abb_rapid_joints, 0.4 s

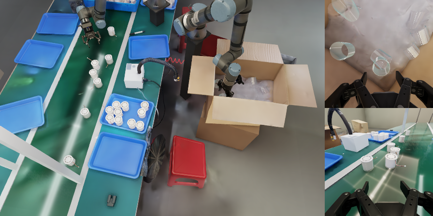R joints -107 -151 -101 -14 151 -86, 605 -307 74, 29 82 -49, 94 -33 0, 81. L joints -2 -133 -127 -11 90 -81, 151 679 25, 0 0 -100, 20 98 0, 76. Camera 1072 1026 1466, -31 -35 -88, -74 67 0
T_ROB_R: MoveAbsJ [-106.8,-151.4,-100.7,-14.4,150.8,-85.8], vmax, fine, tool0;
T_ROB_R: g_MoveTo 81.5;
T_ROB_L: MoveAbsJ [-2.0,-132.7,-126.8,-10.9,90.0,-81.3], vmax, fine, tool0;
T_ROB_L: g_MoveTo 76.0;

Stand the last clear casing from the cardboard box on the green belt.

T_ROB_R: g_MoveTo 81.6;
T_ROB_L: MoveAbsJ [-1.9,-135.6,-126.1,-8.7,90.0,-81.2], vmax, fine, tool0;
T_ROB_L: g_MoveTo 76.2;
